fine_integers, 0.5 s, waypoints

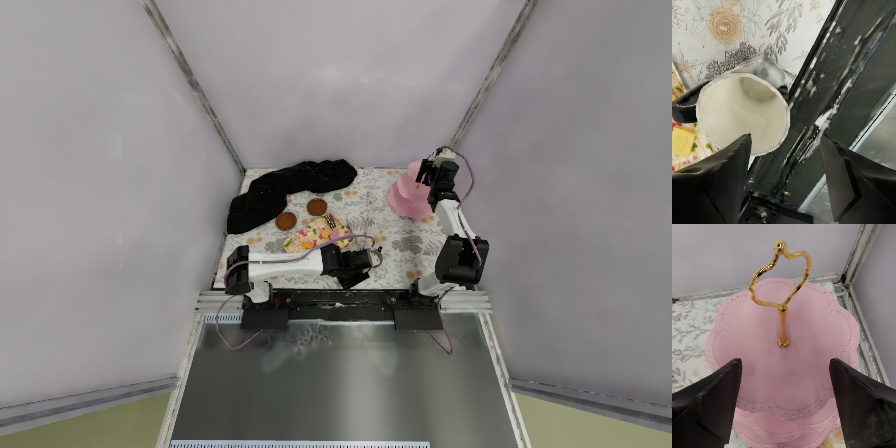R 479 -381 263, 95 -15 -28, -16 -99 0, 69. L 63 -26 148, 16 -32 -93, -90 -43 -1, 54. Camera -168 3 961, 49 2 -87, 0 -100 -2
47880,-38052,26344,24276,-1875,18288,6939,6346,-2643,14775,24605,-15598,4675,5406

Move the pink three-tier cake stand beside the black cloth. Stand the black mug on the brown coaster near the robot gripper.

52248,-38688,25317,24258,-1858,18342,4596,6374,-3089,10680,24637,-15635,4643,4015
